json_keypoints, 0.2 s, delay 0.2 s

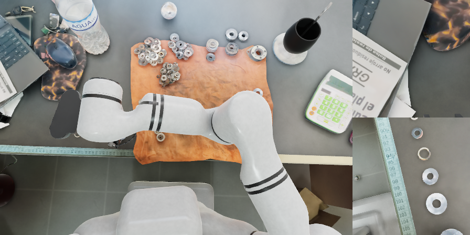R 255 135 34, 3 11 -99, 97 -24 0, 37. L 290 422 104, 0 0 -100, -42 -91 0, 36. Camera 145 -6 716, 22 -2 -98, -1 -100 2
{"right": {"points": [251.8, 121.6, 153.5, 227.5, 141.7, 34.2, 282.6, 127.8, 34.2]}, "left": {"points": [290.3, 422.4, 224.2, 278.0, 397.1, 104.2, 301.6, 447.5, 104.1]}}

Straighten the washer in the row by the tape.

{"right": {"points": [250.0, 124.3, 142.0, 227.4, 143.7, 22.8, 278.6, 131.0, 22.7]}, "left": {"points": [290.4, 422.1, 226.0, 278.9, 397.4, 105.9, 302.4, 447.0, 106.0]}}
